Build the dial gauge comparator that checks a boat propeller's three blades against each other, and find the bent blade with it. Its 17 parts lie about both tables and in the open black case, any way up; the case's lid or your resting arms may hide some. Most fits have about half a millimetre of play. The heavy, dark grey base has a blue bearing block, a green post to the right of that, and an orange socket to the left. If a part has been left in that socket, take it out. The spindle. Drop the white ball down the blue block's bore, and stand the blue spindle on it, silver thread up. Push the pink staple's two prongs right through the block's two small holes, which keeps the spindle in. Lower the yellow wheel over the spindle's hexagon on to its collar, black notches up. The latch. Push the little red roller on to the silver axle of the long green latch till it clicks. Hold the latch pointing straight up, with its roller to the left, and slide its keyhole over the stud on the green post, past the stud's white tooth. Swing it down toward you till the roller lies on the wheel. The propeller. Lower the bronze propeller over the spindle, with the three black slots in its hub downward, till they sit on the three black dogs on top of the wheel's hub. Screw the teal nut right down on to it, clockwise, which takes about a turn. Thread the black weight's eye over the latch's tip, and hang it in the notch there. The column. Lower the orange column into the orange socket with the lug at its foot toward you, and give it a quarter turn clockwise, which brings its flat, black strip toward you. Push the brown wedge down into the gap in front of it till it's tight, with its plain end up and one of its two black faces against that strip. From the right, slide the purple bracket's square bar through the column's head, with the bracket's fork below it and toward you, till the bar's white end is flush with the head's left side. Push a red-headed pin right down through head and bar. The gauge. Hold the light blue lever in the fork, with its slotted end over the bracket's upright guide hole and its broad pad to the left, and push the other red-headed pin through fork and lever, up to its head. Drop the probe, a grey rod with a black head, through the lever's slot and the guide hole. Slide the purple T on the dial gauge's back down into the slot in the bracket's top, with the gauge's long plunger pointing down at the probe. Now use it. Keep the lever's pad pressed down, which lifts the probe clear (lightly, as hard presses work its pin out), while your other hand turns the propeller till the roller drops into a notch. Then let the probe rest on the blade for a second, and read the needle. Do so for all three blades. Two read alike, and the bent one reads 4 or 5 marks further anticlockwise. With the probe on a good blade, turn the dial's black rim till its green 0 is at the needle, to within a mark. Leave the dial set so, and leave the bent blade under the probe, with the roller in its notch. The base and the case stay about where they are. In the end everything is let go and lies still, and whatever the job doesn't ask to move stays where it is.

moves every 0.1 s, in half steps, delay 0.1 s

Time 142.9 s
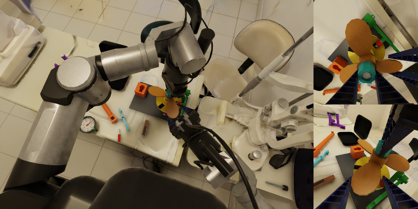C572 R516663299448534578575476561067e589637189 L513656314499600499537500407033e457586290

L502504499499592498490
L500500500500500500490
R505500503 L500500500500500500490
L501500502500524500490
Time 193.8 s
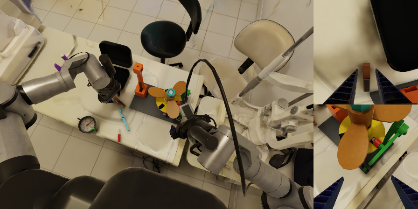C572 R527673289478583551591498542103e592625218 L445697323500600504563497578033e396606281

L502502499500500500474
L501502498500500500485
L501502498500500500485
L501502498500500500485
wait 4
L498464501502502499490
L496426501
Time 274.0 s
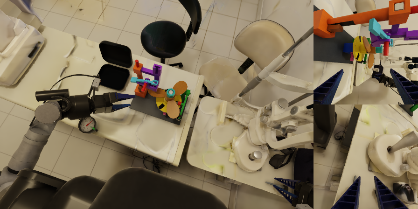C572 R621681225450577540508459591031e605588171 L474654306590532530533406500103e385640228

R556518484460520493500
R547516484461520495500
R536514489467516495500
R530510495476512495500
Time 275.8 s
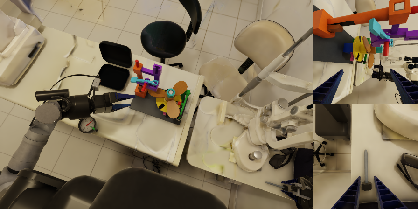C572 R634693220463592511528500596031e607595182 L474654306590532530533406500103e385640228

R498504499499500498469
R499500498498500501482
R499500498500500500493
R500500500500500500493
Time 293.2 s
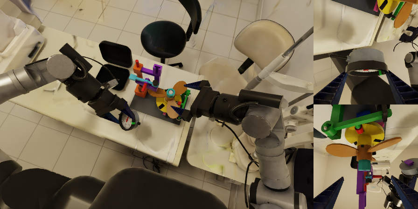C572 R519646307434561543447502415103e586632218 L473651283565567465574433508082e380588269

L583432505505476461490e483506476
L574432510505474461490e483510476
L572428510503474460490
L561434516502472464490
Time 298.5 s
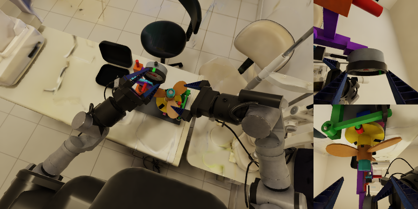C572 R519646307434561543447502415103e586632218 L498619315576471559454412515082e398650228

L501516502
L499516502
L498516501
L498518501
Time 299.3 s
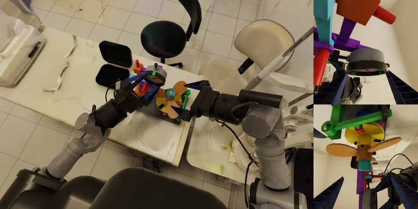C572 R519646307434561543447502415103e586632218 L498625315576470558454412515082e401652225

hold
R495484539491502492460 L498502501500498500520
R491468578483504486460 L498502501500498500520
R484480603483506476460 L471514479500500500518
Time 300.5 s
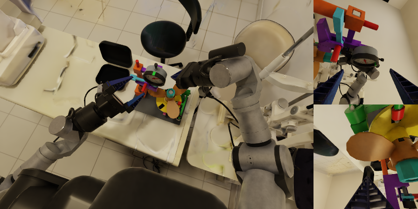C572 R515655332454582534441500419000e570616247 L482627311581487557472406519101e382634222

R498508501 L473490535499510548500
L471500536499510548500
L469510536499510546500
L467522539498508544460
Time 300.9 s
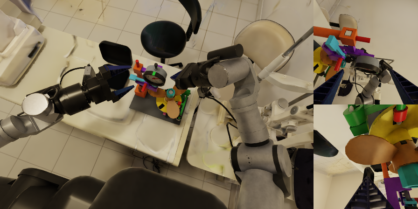C572 R514656332454582533441500419000e570616247 L477626318585516550507402520101e368603241

L469528536498506544460
L479532529497504532460
L490532522498504521460
L503532516499502511460
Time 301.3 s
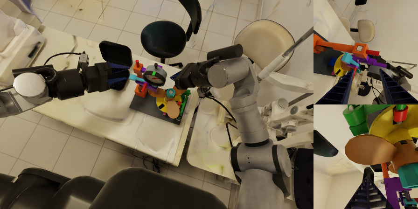C572 R514657333454582533441500419000e570616247 L472631325580539546533408521050e370582250

L512526513502502506460
L515524510501500502475
L514520511500500500492
L510510505
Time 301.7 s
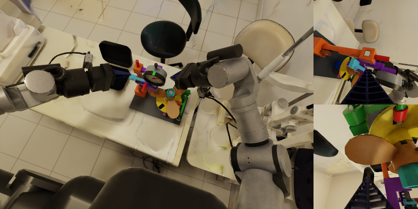C572 R514657333454582533441500419000e570616247 L474637327578542546537409521000e372581255

L503500503
L501498502
hold
hold
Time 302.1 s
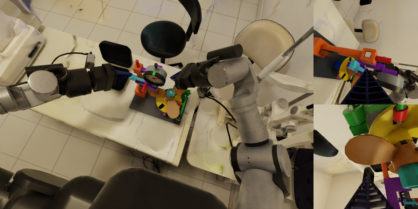C572 R514657332454582533441500419000e570616247 L474638327579542546536409521000e373582257

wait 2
L500510500
L500522500
L500530500
L500528500
R499514498 L500526500
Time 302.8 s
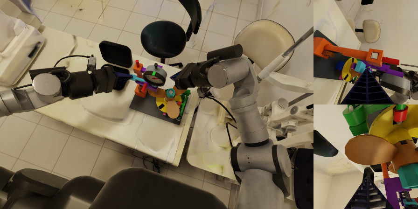C572 R514657332454582533441500419000e570617247 L474642327579542545536409521000e372586257

R499526498 L500526500
R499532496 L500522500
R499530498 L500516500
R513520494 L501506502
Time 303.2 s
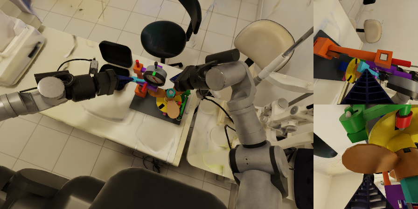C572 R514661332454582534441500419000e570618246 L475647327579542545536409521000e372590257

R525506493
R532498489
R532498487
R536500479
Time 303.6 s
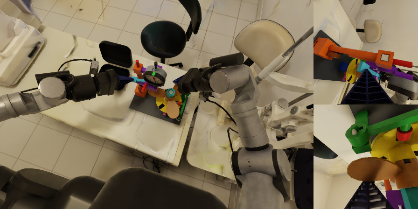C572 R518663331454582534441500419000e572620243 L475647327579542545536409521000e373590258

R542504473
R543508462
R536506458
R529506450
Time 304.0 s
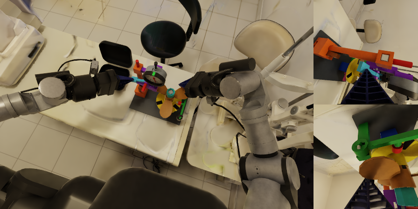C572 R525662326454582534441500419000e578621238 L475648327579542546536409521000e373590258

R524506447
R515506446
R509504445
R499504446
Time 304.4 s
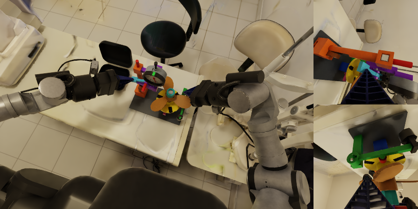C572 R529663316454582534441500420000e584624230 L475648327579542546536409521000e373590258

R494502450
R490502457
R489500464
R487500470
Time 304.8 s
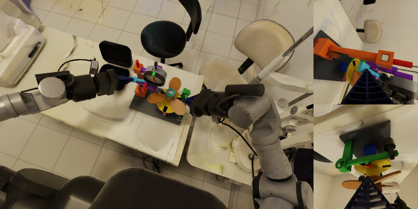C572 R528663307454582534441500419000e587626224 L475648327579542546536409521000e373590258

R486498475
R488498481
R489500484
R490500486
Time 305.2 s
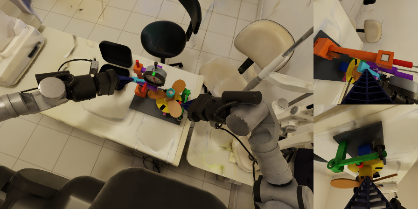C572 R525663303454582534441500419000e588628221 L475648327579542546536409521000e373590258

R489500484
R495500491
hold
hold
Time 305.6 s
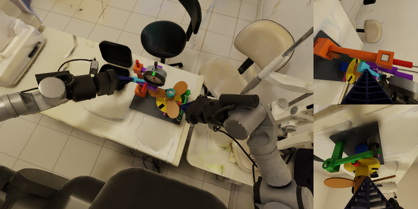C572 R523663301454582534441500419000e588628220 L475648327579542546536409521000e373590258

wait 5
R503498503 L500492500
R506498507 L500482500
R509496510 L499474498
R510494512 L501476498
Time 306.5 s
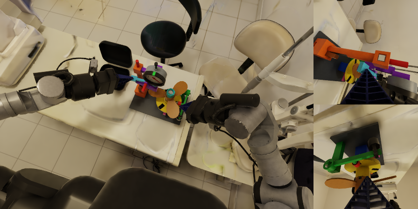C572 R524663301454582533441500419000e588628221 L474645328578542546536409521000e373588257

R507496508 L501478498
R503498503 L501476496
L501476496
L503478495
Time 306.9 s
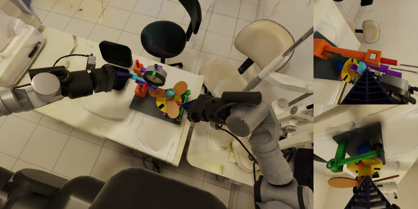C572 R525663302454582533441500419000e588627221 L474640328578542546536409521000e372584257

L503488497
L501496498
hold
hold
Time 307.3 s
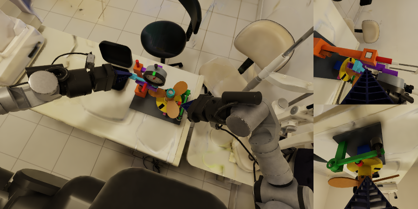C572 R525663302454582533441500419000e588627221 L474638328578542546536409521000e373582257

hold
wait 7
R500476500
R501454502
R512462542
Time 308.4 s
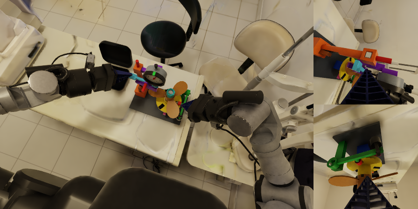C572 R525660302454582533441499419000e588626223 L474638328579542546536409521000e373582257

R525486580
R513500596
R495500597
R465500587 L500514500
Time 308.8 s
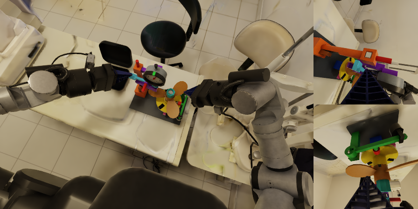C572 R528656317454582533441500419000e583621233 L474638328579542546536409521000e373583257

R446500578 L500528500
R435502554 L500532500
R438502537 L501530502
R463514517 L501524502
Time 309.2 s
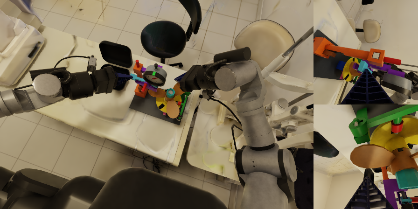C572 R517656331454582533441500419000e573617245 L474643327579542545536409521000e372586257

R487526506 L501516502
R502536499 L501508502
R499538498
R511524495
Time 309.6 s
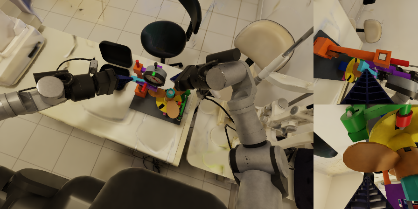C572 R514661332454582534441500419000e570618246 L474646327579542545536409521000e372589257

R524510491
R532502489
R532500487
R532502480
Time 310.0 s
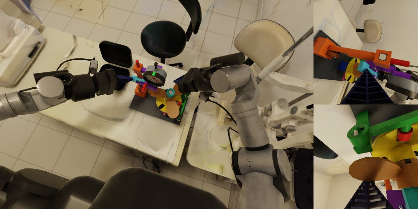C572 R519663331454582534441500419000e572620243 L474646327579542545536409521000e372589257

R538506472
R541512461
R535510456
R527510450
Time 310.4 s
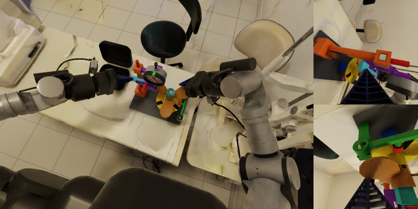C572 R525662326454582534441500419000e578621238 L474646327579542546536409521000e372589257

R522508448
R513508444
R507508444
R499506448
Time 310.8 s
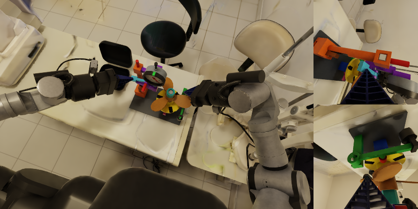C572 R529662316454582534441500419000e584624230 L474646327579542546536409521000e372589257

R494506452
R487504456
R485502463
R485502469
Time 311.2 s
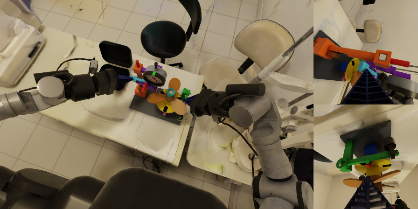C572 R528663307454582534441500419000e587626224 L474646327579542546536409521000e372589257

R486502475
R488502481
R489502484
R487502485
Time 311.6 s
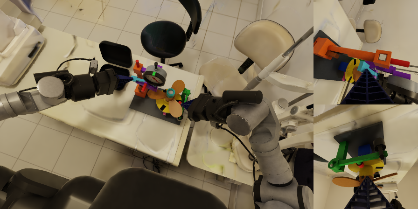C572 R525663303454582534441500419000e588627221 L474646327579542546536409521000e372589257

R487504485
R493504490
R499504496
hold
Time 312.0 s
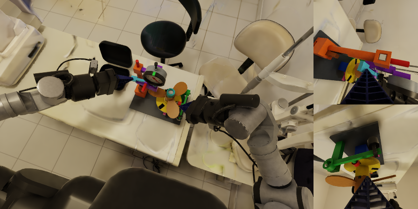C572 R524663301454582534441500419000e588628220 L474646327579542546536409521000e372589257

hold
R503500503 L500488500
R506498507 L500478500
R509496510 L502472499
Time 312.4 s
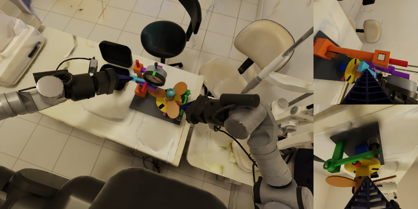C572 R524663301454582533441500419000e588628221 L474645328579542546536409521000e372588257

R509496510 L501474498
R506496507 L499474498
R501498504 L499476496
L501486496
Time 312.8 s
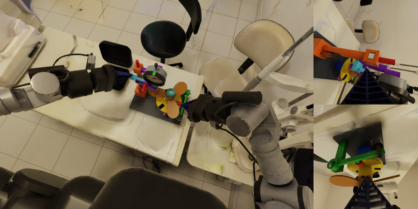C572 R525663302454582533441500419000e588627221 L474639328578542546536409520000e372584257

L501496496
hold
hold
hold
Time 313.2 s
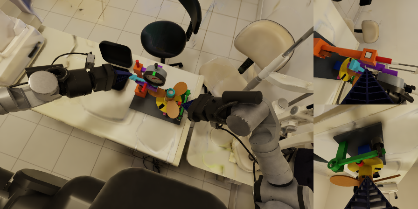C572 R525662303454582533441500419000e588627222 L474638328578542546536409521000e372582256

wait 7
R500476500
R500454500
R514462540
R527486578
R515500596 L500512500
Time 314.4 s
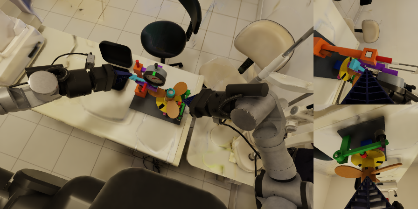C572 R527657308454582533442500419000e587624227 L474638327579542546536409521000e372583257

R497500597 L500524500
R467500587 L501528502
R448500578 L499526504
R437500554 L499524504
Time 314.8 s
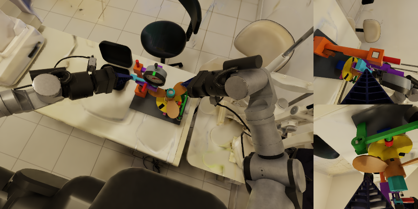C572 R524657326454582533441500419000e578619240 L474643327579542545536409522000e372586257

R440500538 L501524504
R466514518 L501518504
R491526505 L501514502
R506536500 L499508502
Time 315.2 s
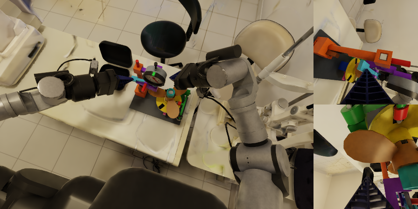C572 R514658333454582534441500419000e569617247 L475647327579542545536409522000e372589257

R502536499 L499504502
R513522494
R526510490
R534502488
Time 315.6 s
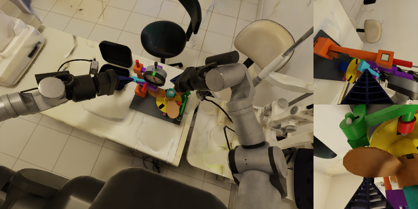C572 R515663332454582533441500419000e570619245 L475647327579542545536409521000e372590257

R533500486
R534500480
R536502475
R541508463
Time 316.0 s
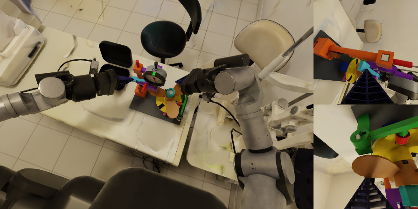C572 R521662329453581534441500419000e574620242 L474648327579542546536409521000e372590257

R539510455
R529510450
R524508447
R515508446
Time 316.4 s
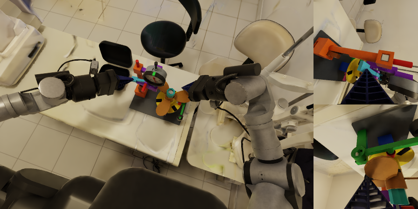C572 R528662321454582534441500419000e581623235 L474648327579542546536409521000e372590257

R509506445
R499506446
R494506450
R492504457
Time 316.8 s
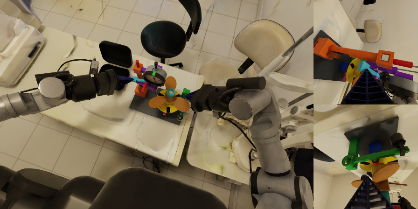C572 R529663311454582534441500419000e586625227 L474648327579542546536409521000e372590257

R491504461
R489502468
R486502475
R488502481
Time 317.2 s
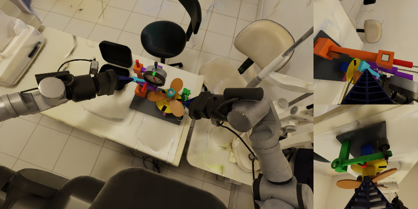C572 R526663305454582534441500419000e587627223 L474648327579542546536409521000e372590257

R489502482
R491502484
R492502486
R495504491
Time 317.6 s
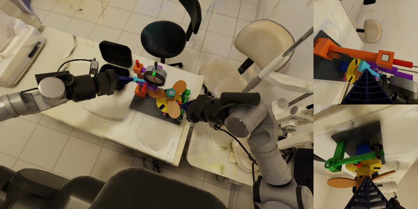C572 R524663302454582534441500419000e588628221 L474648327579542546536409521000e372590257

R499502496
hold
hold
hold
R505500503 L500490500
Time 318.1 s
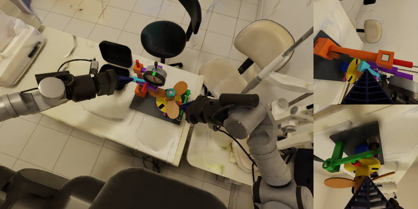C572 R523663301454582533441500419000e588628221 L474648327579542546536409521000e372590257

R509498508 L500480500
R511496509 L500476500
R511494509 L499478498
R506496507 L501478496
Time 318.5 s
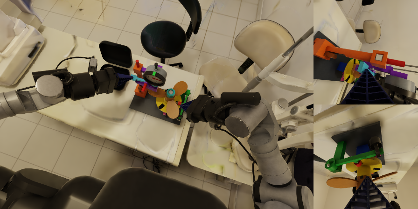C572 R525663302454582533441500419000e588628221 L474644328578542546536409520000e372587257

R503498503 L501478496
L501478498
L499478498
L499488496
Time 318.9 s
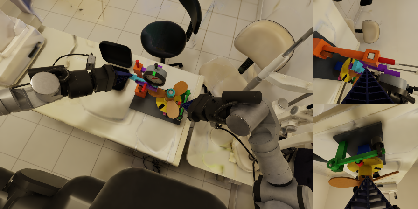C572 R525663303454582533441500419000e588627222 L474639328578542546536409520000e373584257

L501498496
L501502496
hold
hold
